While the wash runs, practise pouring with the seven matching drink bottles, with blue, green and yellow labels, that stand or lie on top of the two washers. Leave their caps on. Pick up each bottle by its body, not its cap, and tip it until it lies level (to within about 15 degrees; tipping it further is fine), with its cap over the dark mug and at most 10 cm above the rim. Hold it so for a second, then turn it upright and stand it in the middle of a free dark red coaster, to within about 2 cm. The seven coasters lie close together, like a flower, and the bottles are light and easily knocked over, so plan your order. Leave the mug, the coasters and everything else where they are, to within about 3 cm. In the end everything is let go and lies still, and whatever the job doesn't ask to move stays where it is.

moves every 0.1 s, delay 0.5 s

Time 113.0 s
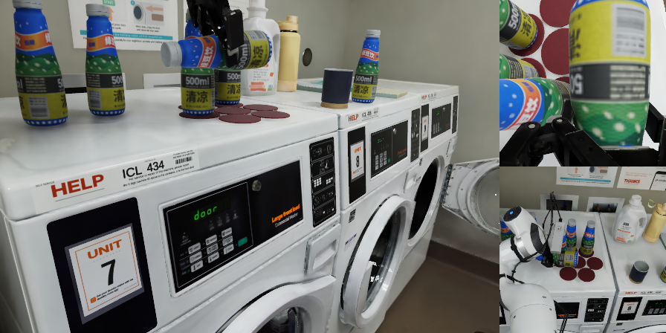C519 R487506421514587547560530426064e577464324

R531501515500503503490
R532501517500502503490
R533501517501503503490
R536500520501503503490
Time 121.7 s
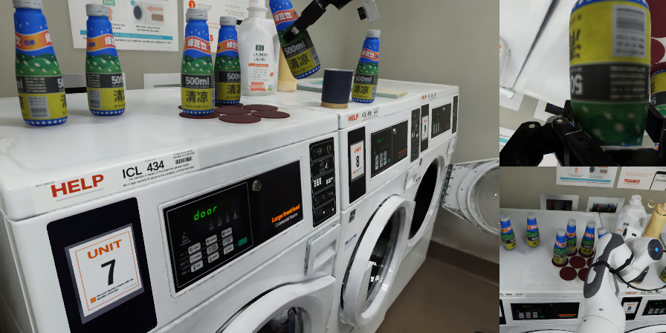C519 R518494465434570528477517404064e597461333

R457521487497500515490
R464520489497500512490
R469521490498500510490
R474521490498500509490
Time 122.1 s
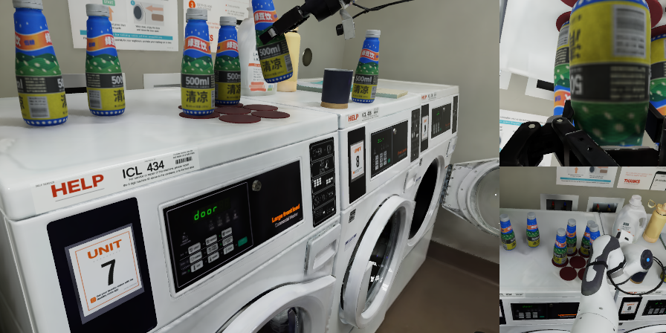C519 R504495462422557526475510404064e595461332

R480519491498500507490
R486520491498500504490
R491520492
R495520492
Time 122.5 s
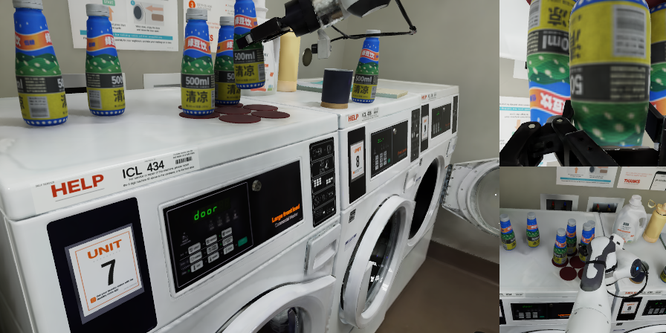C519 R492499459413543524475503403064e592462334

R497520492
R499518492
R499517491
R500517491
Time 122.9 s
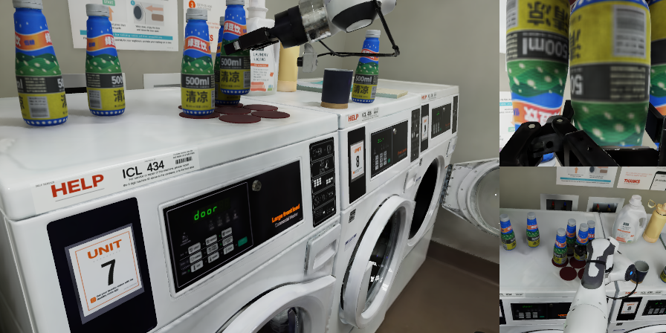C519 R486502459410536523476500403064e590464336

R500517491
R500518491
R499517491
R499516491
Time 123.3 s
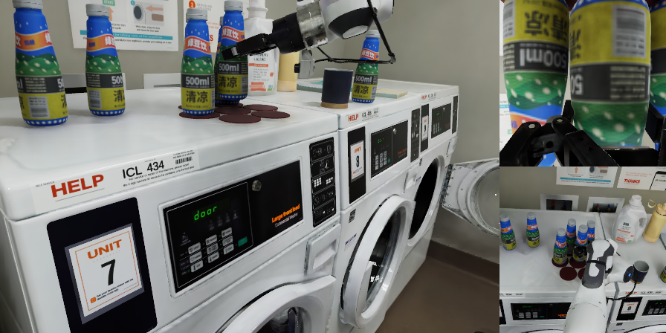C519 R485505459409536522476500403064e589464337

R499515491
R500514491
R500512491
R500511491
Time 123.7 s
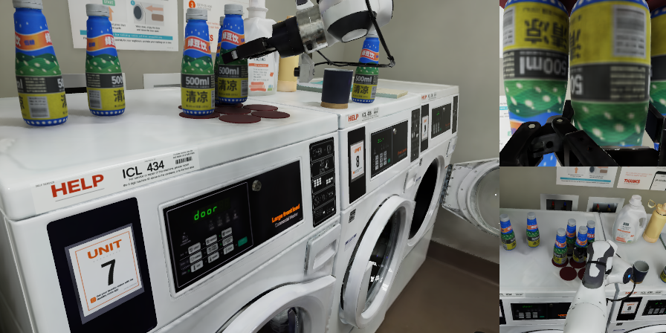C519 R485507459409536523476500403064e589464337

R500511491
R500511491
R500509492
R500505493
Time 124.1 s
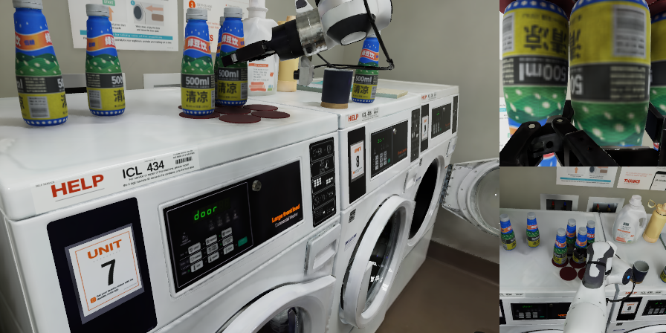C519 R485508459409536523476500403064e589464337

R501500495
R502500495
R502500497
R502500498
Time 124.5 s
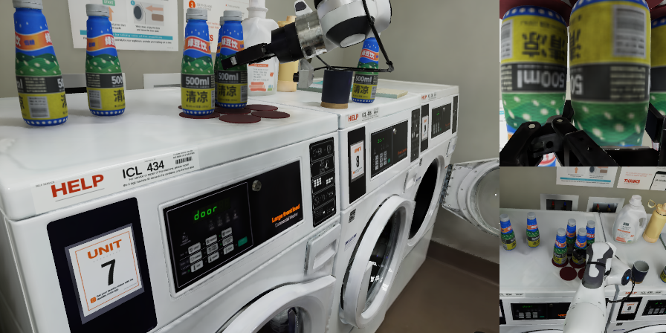C519 R484510458410536523476500403064e589464337

hold
hold
hold
hold
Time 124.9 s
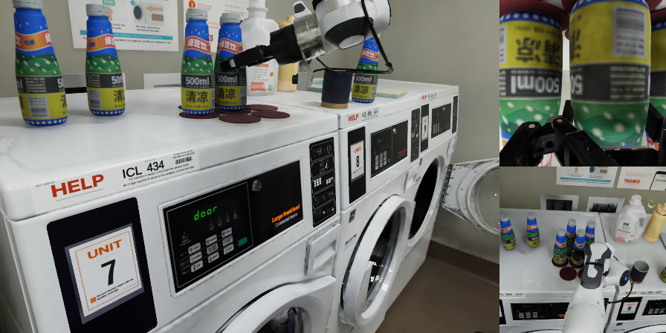C519 R484511457410537523475500403064e589464337

hold
R500500501500500501521
R500500501500500501521
R500500501500500501521
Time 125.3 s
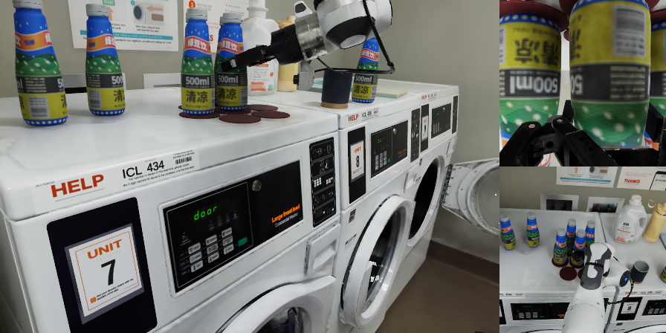C519 R485511457410537523475499403064e589464336

R500500500500499500515
R499499500500499500507
hold
hold
hold
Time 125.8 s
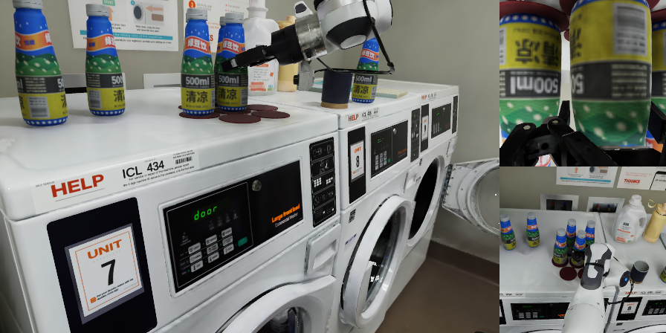C519 R485511457410537523475499403074e589464336

hold
hold
hold
hold
